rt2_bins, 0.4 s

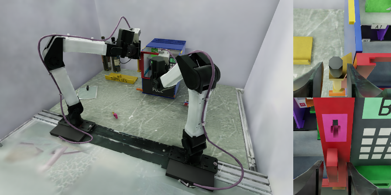R 399 -63 216, 100 1 -2, 1 -100 -1, 21. L 410 114 287, 97 2 -24, 2 -100 1, 24. Camera -447 -266 627, 77 29 -58, 35 -94 0

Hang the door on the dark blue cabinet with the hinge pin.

0 92 138 123 126 131 141 194 105 128 136 128 128 128 186
